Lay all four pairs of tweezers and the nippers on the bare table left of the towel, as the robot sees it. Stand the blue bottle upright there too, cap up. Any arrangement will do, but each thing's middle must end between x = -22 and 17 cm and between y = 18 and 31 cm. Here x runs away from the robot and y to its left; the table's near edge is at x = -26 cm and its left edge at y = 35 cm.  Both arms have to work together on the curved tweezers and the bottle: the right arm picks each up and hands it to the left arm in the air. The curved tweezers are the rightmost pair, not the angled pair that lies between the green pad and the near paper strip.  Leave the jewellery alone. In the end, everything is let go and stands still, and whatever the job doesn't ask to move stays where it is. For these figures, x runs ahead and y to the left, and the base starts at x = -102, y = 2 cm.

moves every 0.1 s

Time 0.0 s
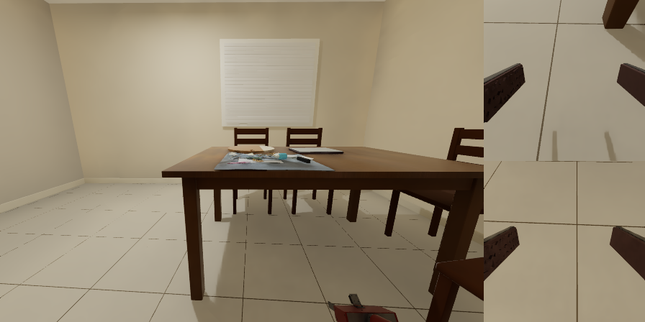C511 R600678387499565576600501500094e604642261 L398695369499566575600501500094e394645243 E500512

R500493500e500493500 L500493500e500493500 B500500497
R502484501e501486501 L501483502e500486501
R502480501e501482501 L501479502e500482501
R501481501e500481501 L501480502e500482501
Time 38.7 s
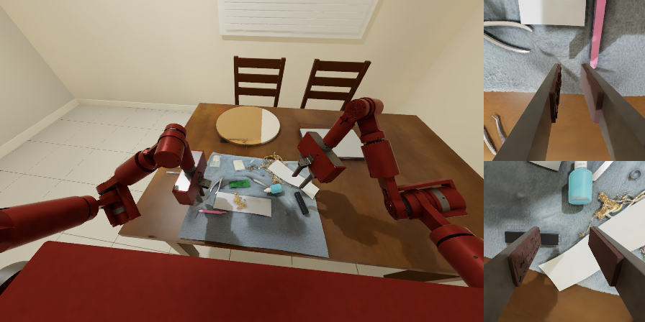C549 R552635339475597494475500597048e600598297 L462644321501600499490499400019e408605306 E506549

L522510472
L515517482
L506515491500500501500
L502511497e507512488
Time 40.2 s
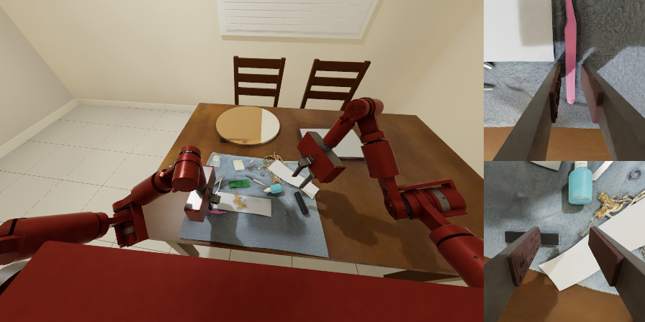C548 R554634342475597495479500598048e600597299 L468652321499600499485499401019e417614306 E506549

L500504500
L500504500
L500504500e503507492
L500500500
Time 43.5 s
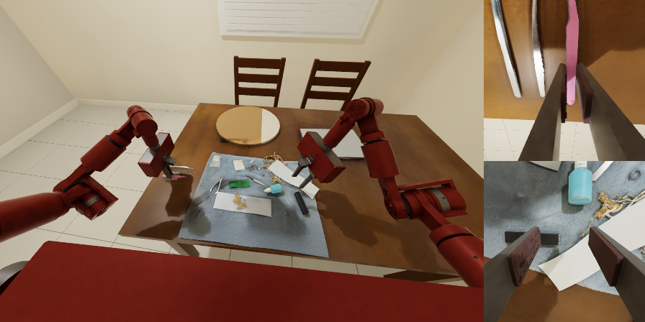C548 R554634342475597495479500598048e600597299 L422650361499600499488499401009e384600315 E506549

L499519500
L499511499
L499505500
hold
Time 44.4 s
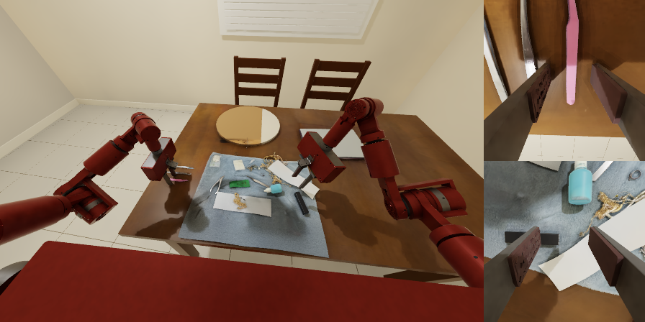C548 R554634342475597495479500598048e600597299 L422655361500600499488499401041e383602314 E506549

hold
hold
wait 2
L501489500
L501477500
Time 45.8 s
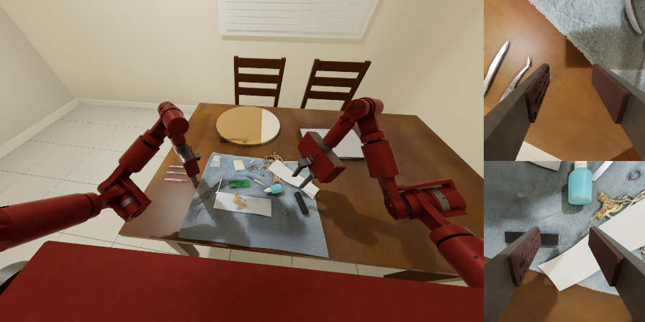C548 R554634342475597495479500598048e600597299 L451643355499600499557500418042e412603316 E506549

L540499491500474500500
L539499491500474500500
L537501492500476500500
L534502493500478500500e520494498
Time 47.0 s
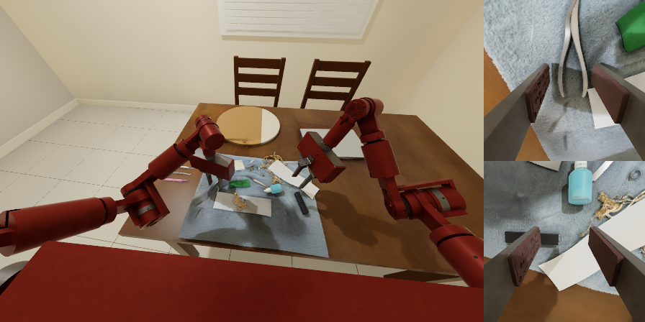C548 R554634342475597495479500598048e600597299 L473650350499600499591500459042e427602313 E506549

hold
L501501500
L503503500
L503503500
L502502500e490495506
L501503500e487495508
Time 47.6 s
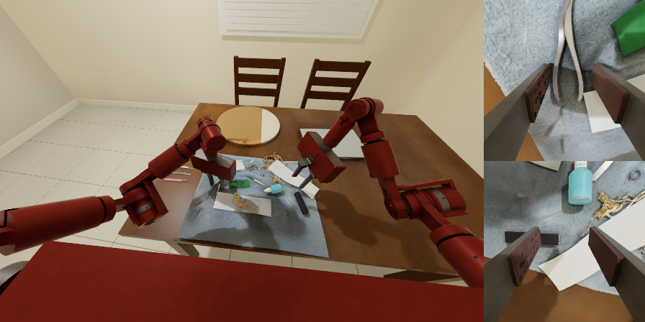C548 R554634342475597495479500598048e600597299 L474651350499600499591500458042e426601314 E506549

L499504500
L500503500
L500503500
L500504500e491498504
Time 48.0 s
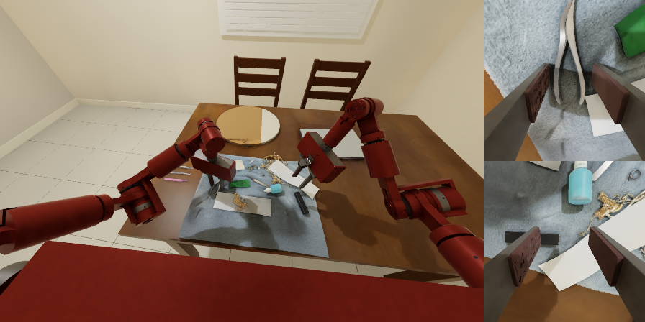C548 R554634342475597495479500598048e600597299 L474652350499600499591501458042e424601315 E506549

L500504500e490497505
L500500500
L500500500
L499500500
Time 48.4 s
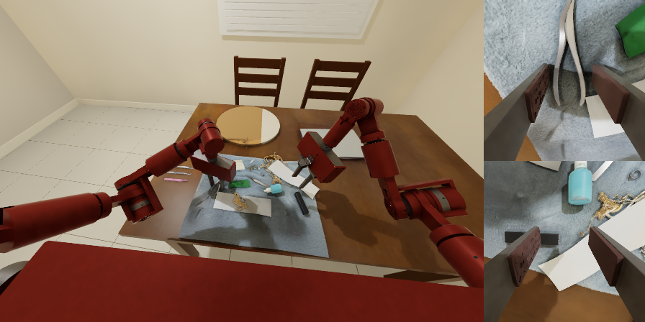C548 R554634342475597495479500598048e600597299 L474652350499600499591500458042e423600316 E506549

L500498500
L500499499
hold
R499500500 L500500500500500500460
R497501500 L500500500500500500460
R494502501500500499500 L500500500500500500471
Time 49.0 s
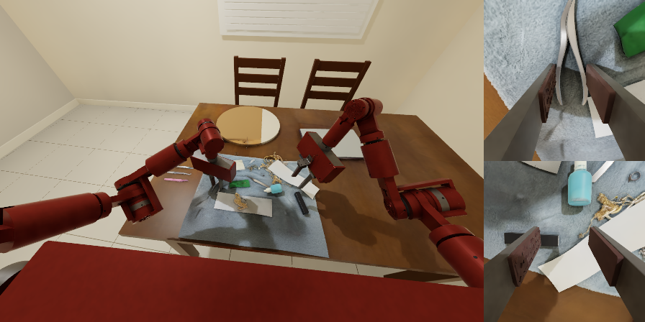C548 R553634342475597495478500598048e599597299 L474652350500600499591500458029e422599316 E506549

R492503501 L500500500500500500471
R492504501500500498500e484503499 L499488500500501500471
R492504501e482503498 L498476500e497485509
R490504500 L482473501500512500490e482486512
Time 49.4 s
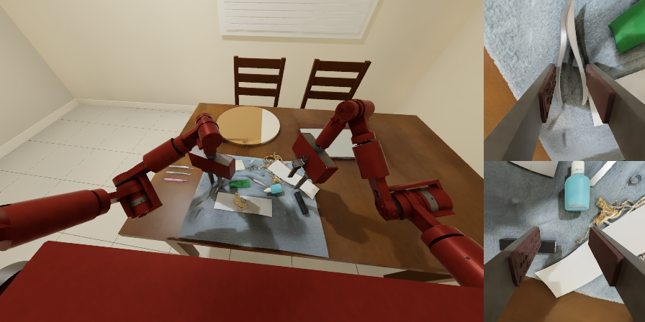C548 R550636343478597495479500598048e594598298 L473647350499600499589500454029e420597318 E506549

R491504501500500499500 L465475501500524500490
R492504501 L458487500500527500490
R491503501500500498500 L457497500500528500490
R492503501e485501498 L457501499500528501490
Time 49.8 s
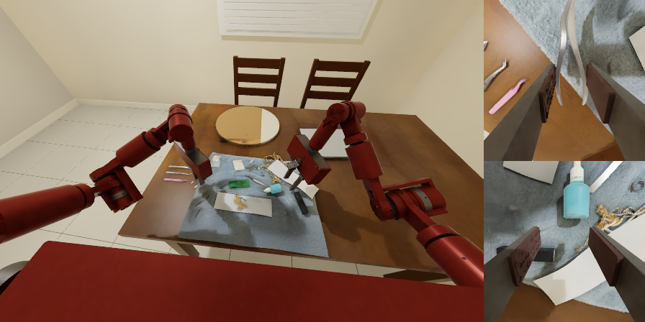C548 R546638343480598495479501598048e591598298 L455641350499600500563500422029e404595321 E506549

R492503501501500499500e485502497 L457501500500528500490
R491504501501500499500 L456501500500527500490
R491504501500500498500 L456501499500527500490e459500493
R491503501 L457501499500528500490e460499491
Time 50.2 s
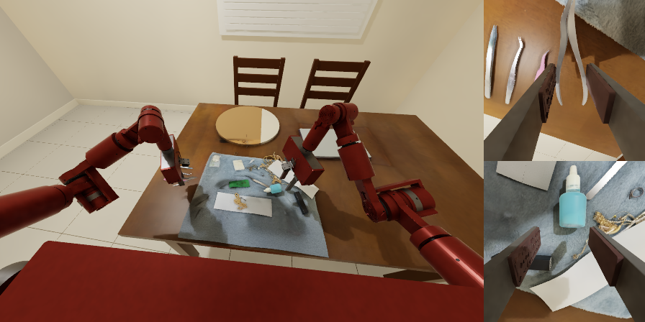C548 R542640343481598495479501598048e586598298 L437642350499600500523500403029e386595319 E506549

R491503501 L457502499500527500490
R493503501500501499500 L463510500500523500490
R494503501 L468518500500520500490
R495502501500500499500e489501498 L481524499500511500490
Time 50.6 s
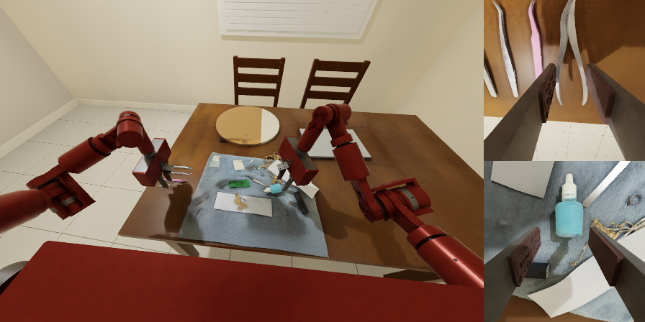C548 R540641344483598496479501598048e584597298 L422647349499600500491500400029e372595314 E506549

R496502501e490501497 L493527499500503501490
R496501500 L499520500
R498501499 L499512500
L500505500
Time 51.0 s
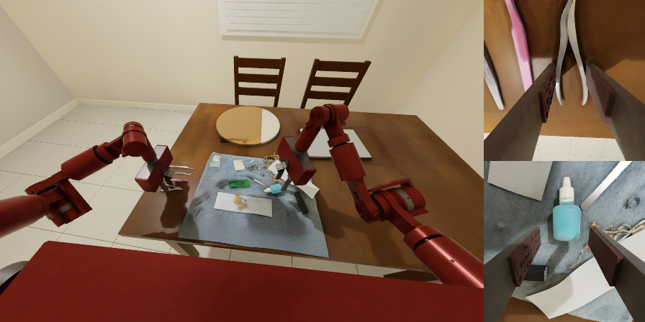C548 R539641344484599496479501598048e581597298 L422654349499600500488500401029e371597312 E506549

hold
hold
hold
R498504500 L500500500500500500514
R496509501501500499500 L500500500500500500509
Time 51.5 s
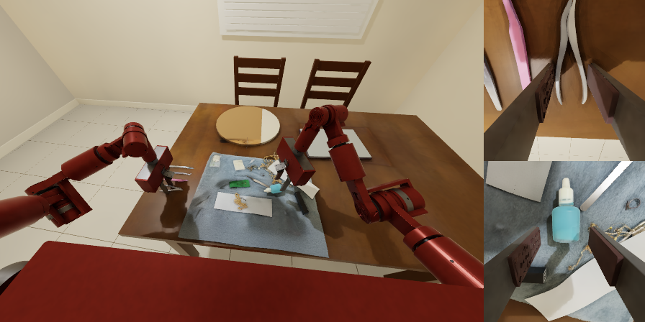C548 R538642344483599496479500598048e581598297 L422655349499600500488500401036e371597312 E506549

R495515500 L500491500500500500505
R493519500 L500482500
R495517499 L500477501
R497514499 L500476500
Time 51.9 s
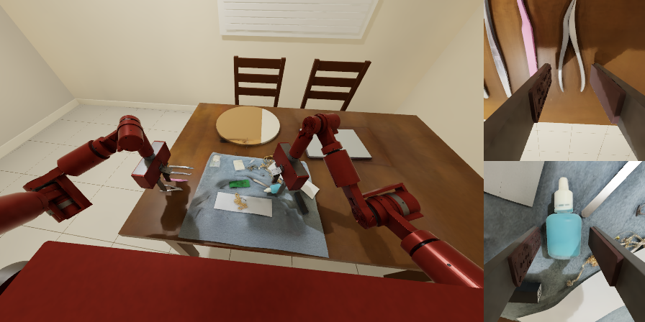C548 R536649344484599497479500598048e580601295 L421648349498600500489500401038e371595314 E506549

R499510500 L500482500
R499506500 L500489500
R499502499 L500495500
hold
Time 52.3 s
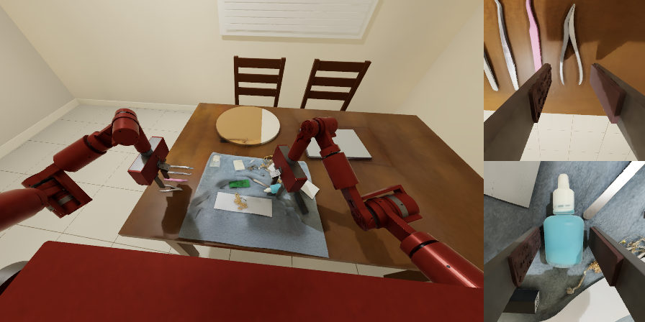C548 R535651344484599496479500598048e579602295 L421644349498600500489500401038e371593315 E506549

hold
hold
R500500500500500500460 L507497499498495498519
R500500500500500500460 L513494499496491496519
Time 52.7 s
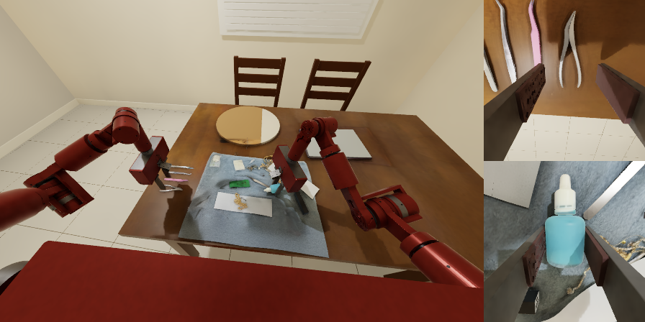C548 R535651344484599496479500598034e579602295 L423643349500600498494498400054e373593316 E506549

R500500500500500500466 L525488499493484494506
R500500500500500500466 L533483498490478492500
R500500500500500500466 L537481497489477490500
L537482497489477490500
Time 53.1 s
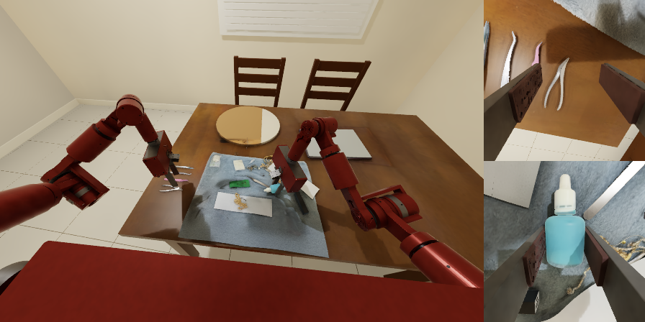C548 R535652344484599496479500598034e579602295 L437636348515598486525483405057e381592319 E506549

R500489500 L537482498490477491500
R500479500 L536481498490477491500
R487468500500502507490 L535482497489477491500
R474459500500505514490 L537482497489477491500
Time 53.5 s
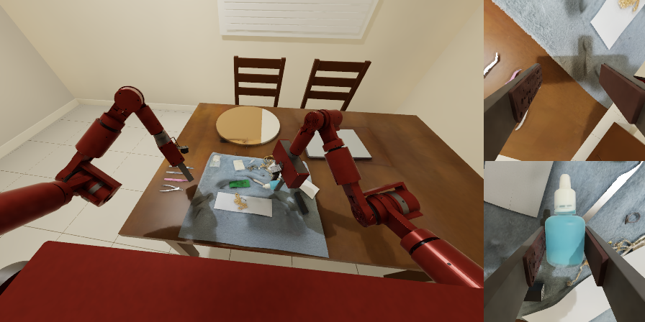C548 R532642344477597497482499598034e579600296 L452629347534592480553464424057e388594320 E506549

R464469500499508519490 L537482498489477490500
R458481500499509523490 L536481499490477490500
R457485499499508524490 L535482498490477491500
R458487499498508523490 L536482498489477491500
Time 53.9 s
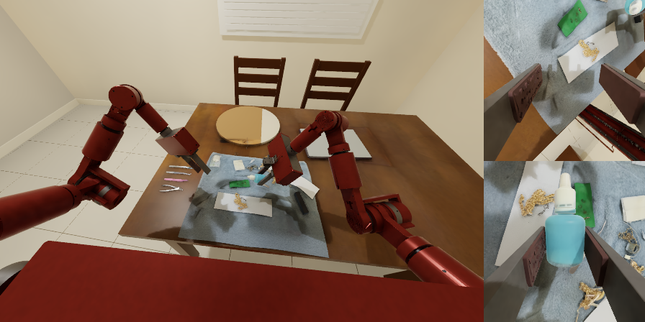C548 R514633344447585501495496600034e576604292 L467621346553583481570445454057e394598319 E506549

R458487499498509523490 L535483498489477491500
R459486499498509523490 L534483498490478491500
R466489499499507519490 L529486498492482493500
R472491499499506515490 L524489498494485494500
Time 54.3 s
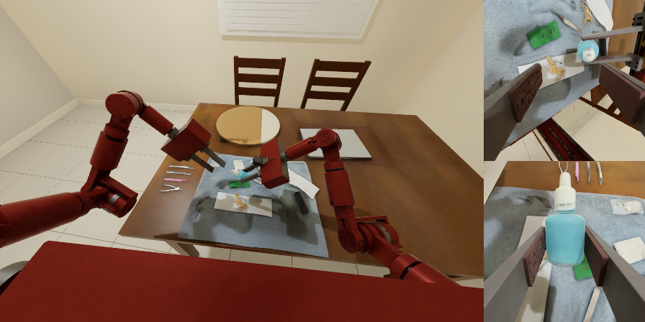C548 R498628344424565507508498600034e571611284 L481614345567574489572432485057e399603316 E506549

R482494499499504510490e504510491 L515492499496490496500
R490496499499502506490e511507497 L508495500497495498500
R497499501 L504498500499497499500
R499500500
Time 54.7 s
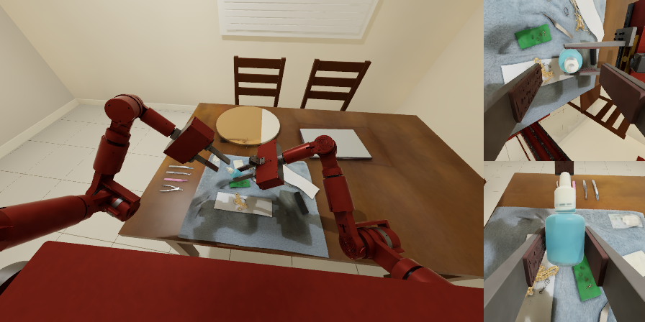C548 R494626344419558509511500599034e572614281 L484613345570571492571430493057e401605314 E506549

hold
hold
hold
L506505500
L511510500
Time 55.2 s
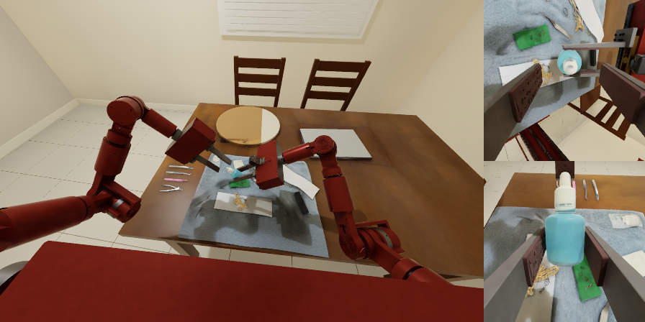C548 R494626344419558509511500599034e572614281 L486614345570571493571430493057e402606314 E506549

L518517498499501500500
L523521498
L519518498
L515515498
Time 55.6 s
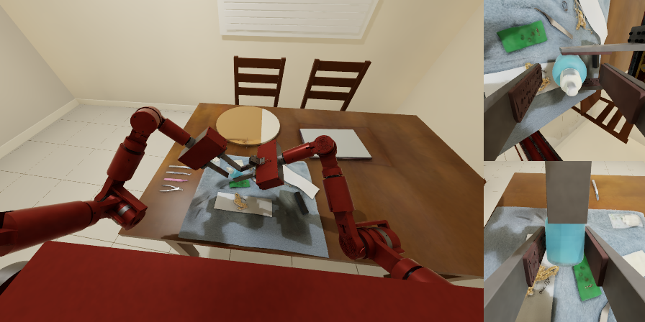C548 R494626344419558509511500599034e572614281 L494622345570571491571430493057e407609311 E506549

L510510499
L506506499
L503502500
hold
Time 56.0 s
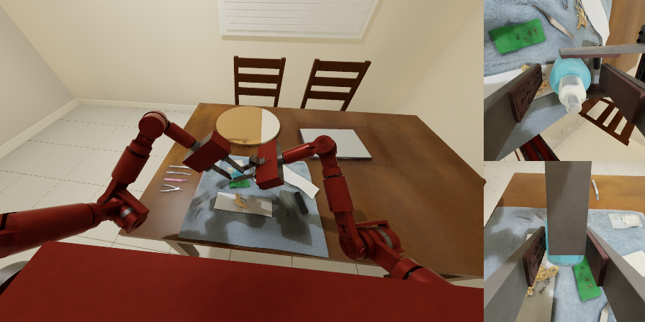C548 R494626344419558509511500599034e572614281 L496624344570571491571430493057e408610310 E506549

hold
hold
L500500500500500500460
L500500500500500500460
L500500500500500500460
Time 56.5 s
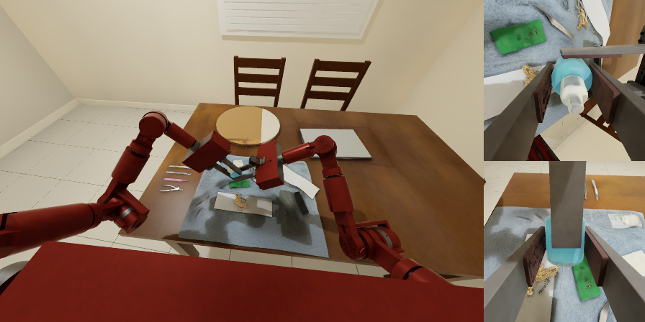C548 R494626344419558509511500599034e572614281 L496624345570571492571430493033e408610310 E506549

L500500500500500499467
L500500500500500499467
L500500500500500500467
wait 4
R500499500500500500518
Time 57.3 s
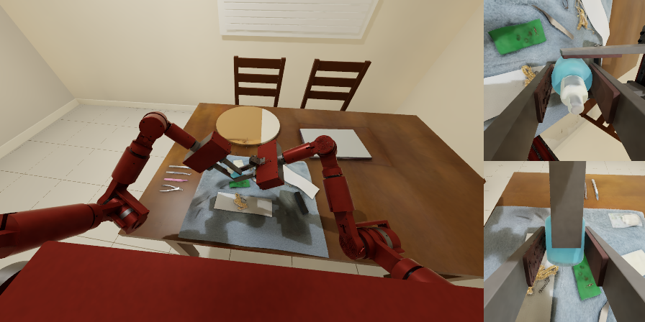C548 R494626344419558509511500599036e572614281 L496624345570571492571429493033e408611310 E506549

R500499500500500500518
R500500500500500500513
hold
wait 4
R506495499 L491492502
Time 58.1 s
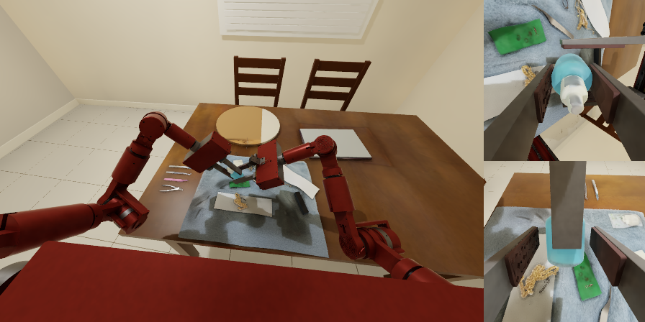C548 R494626344419558509511500599051e573614282 L495624345570571491570429493033e407609311 E506549

R513491499 L482485503501501501490
R524493502499503494500 L465490516504507507490
R532496504497507489500e521494513 L451498528507512513490
R528505507496509487500e518492514 L446505535508514517490
